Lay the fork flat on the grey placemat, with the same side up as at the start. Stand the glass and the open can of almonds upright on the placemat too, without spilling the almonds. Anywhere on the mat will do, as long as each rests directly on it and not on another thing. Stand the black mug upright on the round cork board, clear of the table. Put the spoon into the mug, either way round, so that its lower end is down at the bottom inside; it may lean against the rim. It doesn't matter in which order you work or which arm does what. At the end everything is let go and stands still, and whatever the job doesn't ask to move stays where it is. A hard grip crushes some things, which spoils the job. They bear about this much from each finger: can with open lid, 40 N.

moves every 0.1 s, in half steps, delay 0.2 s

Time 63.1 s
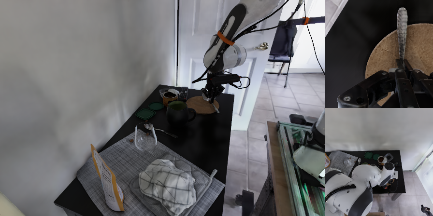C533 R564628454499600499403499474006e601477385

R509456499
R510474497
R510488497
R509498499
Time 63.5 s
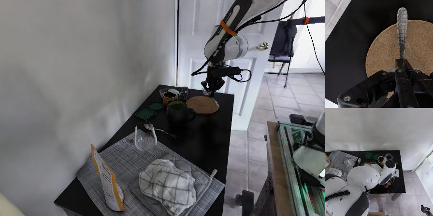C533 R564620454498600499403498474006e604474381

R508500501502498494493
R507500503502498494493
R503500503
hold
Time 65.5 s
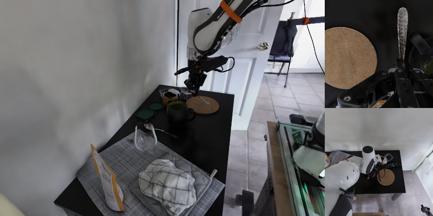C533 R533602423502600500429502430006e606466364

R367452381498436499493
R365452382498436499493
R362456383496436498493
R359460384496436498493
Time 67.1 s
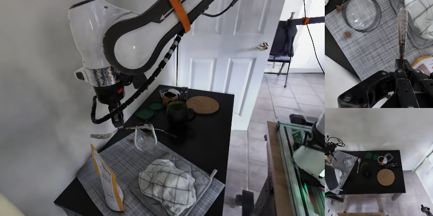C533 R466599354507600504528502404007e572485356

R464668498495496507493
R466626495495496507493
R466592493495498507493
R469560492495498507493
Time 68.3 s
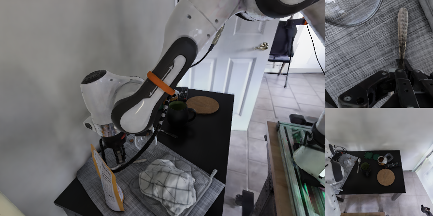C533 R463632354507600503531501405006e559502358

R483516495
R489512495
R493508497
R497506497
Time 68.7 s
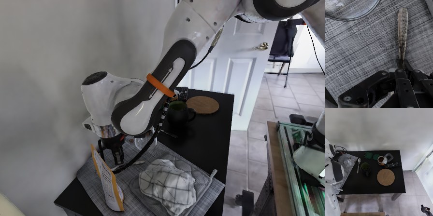C533 R461633354505600502531501405006e558503358

R500506496
R502506496
R502506496
R502506496498498499526
R502504496498498499526
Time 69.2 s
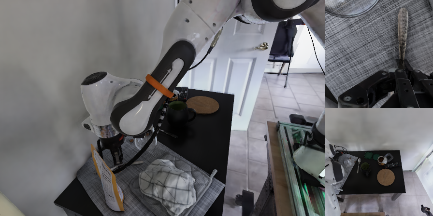C533 R460633354504600502531501405006e558504358

R502504496498498499525
R501498498498498499516
R499466497498500499507
R498438499
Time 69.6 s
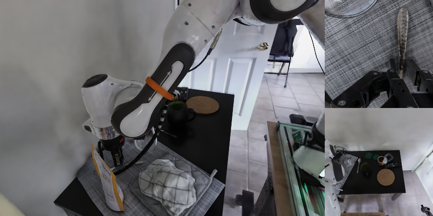C533 R460636353505600502531500405033e558505358

R504386502496506498500
R514342502494510498500
R540314518491514496500
R564302535489516495500
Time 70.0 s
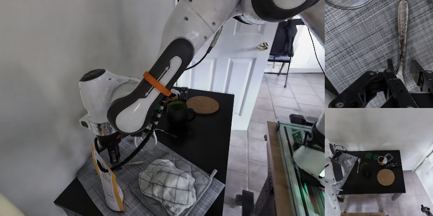C533 R457627353502600499528499404032e560501358

R603330566488518493500
R634364589488520493500
R662414607488518493500
R676452613490516494500
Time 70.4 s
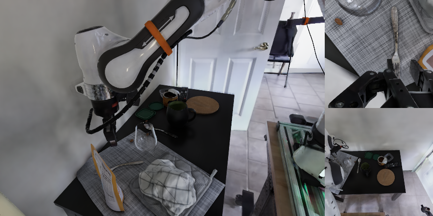C533 R461601361500600492519493402032e570488361

R683482614490514494500
R680496610491514496500
R673502610492514499500
R669504610494516500500
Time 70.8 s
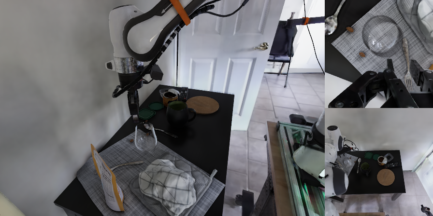C533 R481597380502599485510485402032e583478365

R663504608494516500500
R660504606494514500500
R638504586496512500500
R617504567496510500500
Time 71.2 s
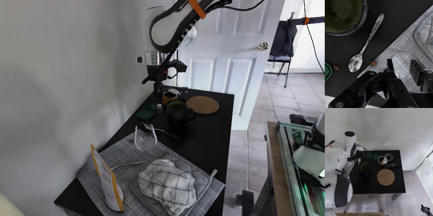C533 R501600399501598480502480402032e593473368

R586506537497506501500
R562506517
R540502501
R529496492
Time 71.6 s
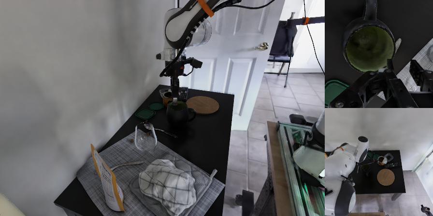C533 R514602410500597478498478403032e597471370

R523492490
R522490489
R522490489
R522490489
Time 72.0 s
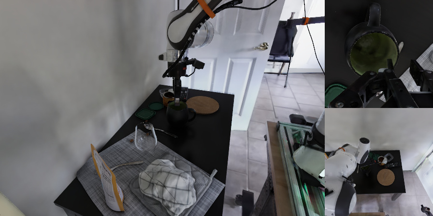C533 R515603410499597478498478403032e598471370

R521490491
R516492493
R510494497
R504498500
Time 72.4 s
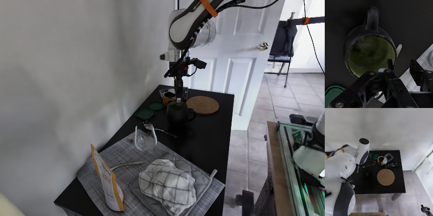C533 R517602409500598478498478402032e599470369

hold
R496504500
R496504500
R494504500
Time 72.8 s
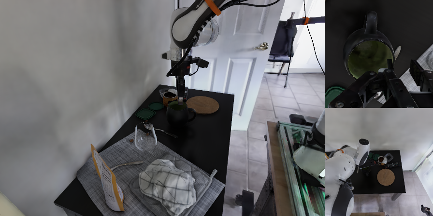C533 R518601408499598478498478402032e600469368

R496504500
R495504502
R497504503
R497504503
R497504503
R495504502
R495502502
R495500502
R495498502
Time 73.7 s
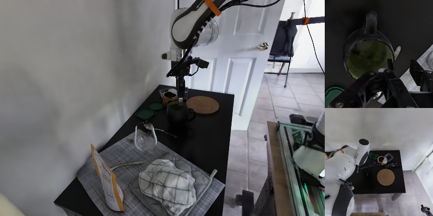C533 R518602408499598478498478402032e600469368

R497498501
hold
hold
R498516499501500498507
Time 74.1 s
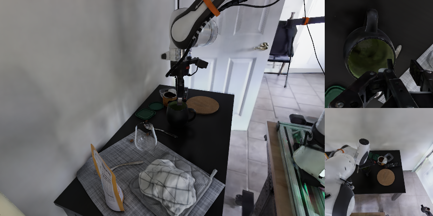C533 R517602409499598478498478402032e600470368

R496532500501500498507
R493554497500500500506
R491570496
R494566493
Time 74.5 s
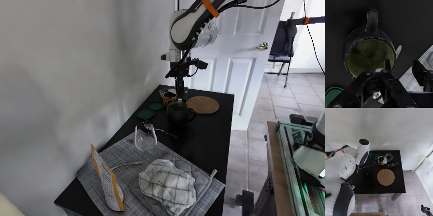C533 R517604409499598478498478402039e598471369

R497554492
R497536492
R498522495
R498510495
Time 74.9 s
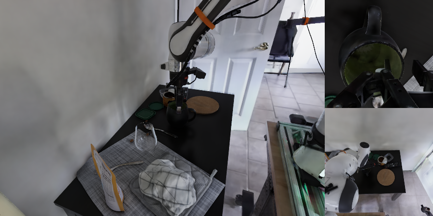C533 R517614408500597477497477403039e595474373

R499504497
hold
hold
hold
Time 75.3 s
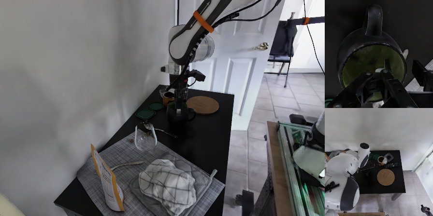C533 R516615408499597478497478403039e594474373

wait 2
R502500496
R503500497
R504500500
R506500500
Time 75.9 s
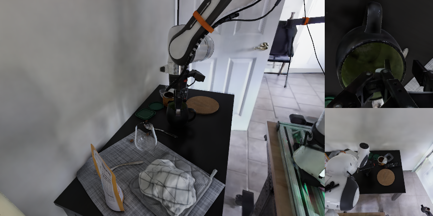C533 R516615407499598478498478402039e593474373

R506500502
hold
hold
hold
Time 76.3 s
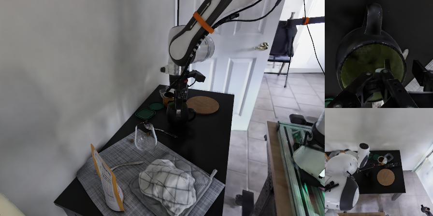C533 R516615407499598478498478402039e593474373

hold
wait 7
R501498498501500498460
R501498498501500498460
R501500498501500498463
